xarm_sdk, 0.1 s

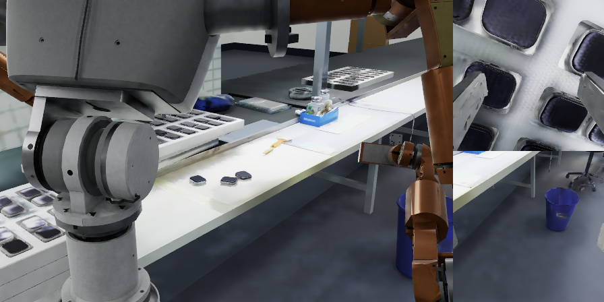R 420 -459 100, 93 -1 -37, -2 -100 -4, 84. L 501 201 148, 9 -4 -100, -2 -100 4, 53. Camera -713 -335 500, 91 24 -34, 25 -97 0
right.set_servo_cartesian([420.0, -459.3, 100.0, -174.4, -68.4, -6.5])
right.set_gripper_position(846)
left.set_servo_cartesian([501.0, 200.9, 147.7, 177.8, -5.2, -1.2])
left.set_gripper_position(538)

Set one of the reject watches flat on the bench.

right.set_servo_cartesian([420.0, -459.3, 100.0, -174.2, -68.4, -6.8])
left.set_servo_cartesian([516.3, 134.9, 145.8, 178.4, -2.8, -12.4])
left.set_gripper_position(534)
